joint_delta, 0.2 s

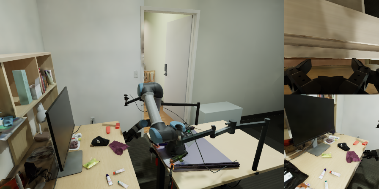R joints -268 -37 115 -133 -30 52, 362 -425 -93, 86 31 -41, -34 94 1, 85. Camera 556 931 813, -27 -91 -30, -96 29 0

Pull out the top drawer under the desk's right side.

R482496506522487474500
